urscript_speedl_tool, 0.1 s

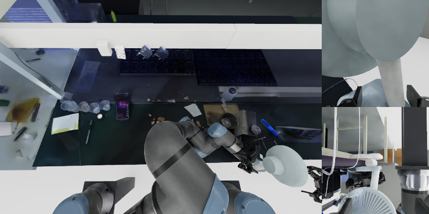R 673 698 -62, -96 19 22, -22 1 -97, 88. L 503 714 1, 77 38 -51, -58 9 -81, 66. Camera 746, 1 91 42, 100 -1 0

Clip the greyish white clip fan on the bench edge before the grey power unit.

speedl(in_tool([0.000, 0.000, 0.000, 0.00, 0.00, 0.00]), a=5) # right
rq_move(0) # right
speedl(in_tool([0.015, -0.002, -0.145, 0.00, 0.00, 0.00]), a=5) # left
rq_move(64) # left
